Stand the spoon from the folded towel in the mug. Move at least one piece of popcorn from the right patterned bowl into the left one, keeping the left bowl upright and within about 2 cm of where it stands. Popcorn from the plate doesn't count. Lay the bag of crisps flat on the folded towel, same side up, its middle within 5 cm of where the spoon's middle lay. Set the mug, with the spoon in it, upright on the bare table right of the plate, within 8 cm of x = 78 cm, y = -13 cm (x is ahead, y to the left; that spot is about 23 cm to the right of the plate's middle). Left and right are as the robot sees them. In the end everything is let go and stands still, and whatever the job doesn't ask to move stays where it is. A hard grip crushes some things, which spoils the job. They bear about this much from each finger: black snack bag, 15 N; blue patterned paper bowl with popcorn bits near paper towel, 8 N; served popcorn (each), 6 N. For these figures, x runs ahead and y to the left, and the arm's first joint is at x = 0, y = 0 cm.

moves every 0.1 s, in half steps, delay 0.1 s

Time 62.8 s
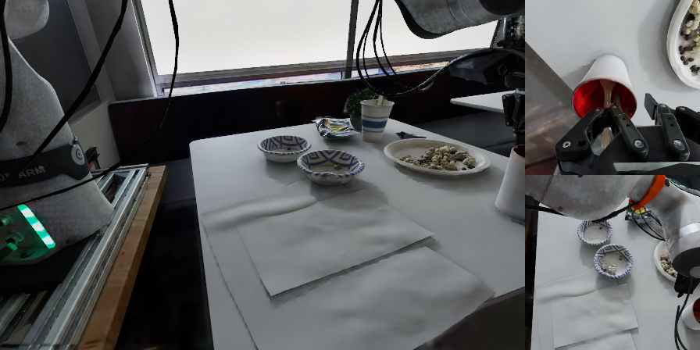C527 R614552354522597490524505597042e488449351

R497500497
hold
R497500497
R497500497
hold
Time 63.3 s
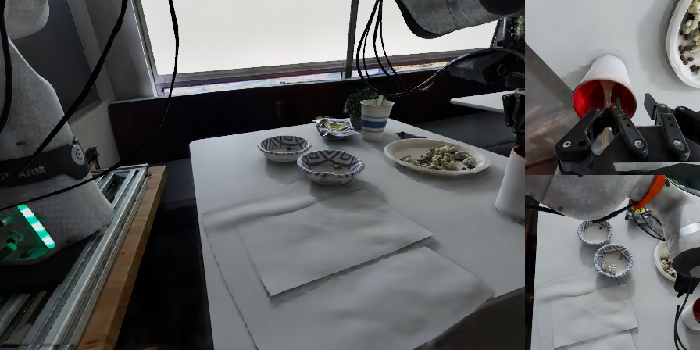C527 R614552354522597490524505597041e488448351

hold
R493482501
R487464504
R460442522500496503500
R431424535501490504500
R388438560501482510500
R353460575503474514500
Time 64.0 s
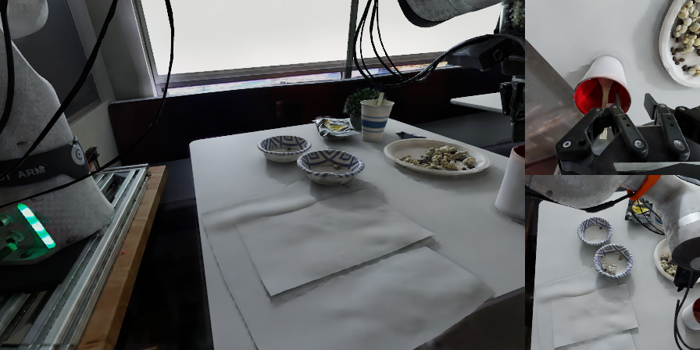C527 R611546357522597490523505597041e485443352

R329484584502468517500
R319498588504464518500
R319502588504462518500
R324500586504460516500
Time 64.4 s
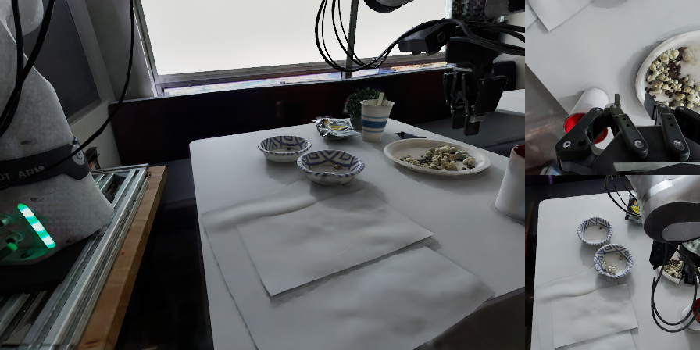C527 R590544370513599494512505599041e475430355

R330498586504460513500
R334496584505460511500
R350494578505462509500
R366492571507466507500
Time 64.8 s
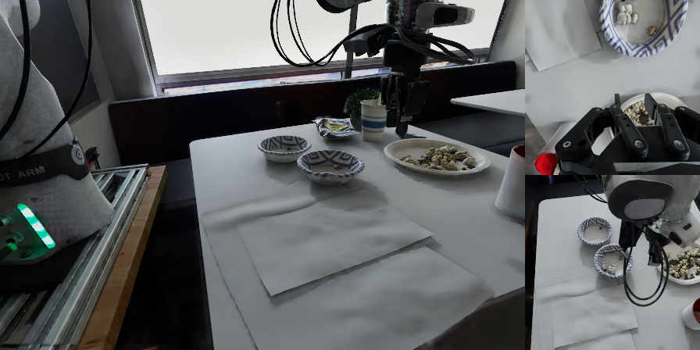C527 R562546385502600497493503600041e465420356

R400490552506472503500
R429490538506478500500
R463488522504484499500
R484488512504490496500
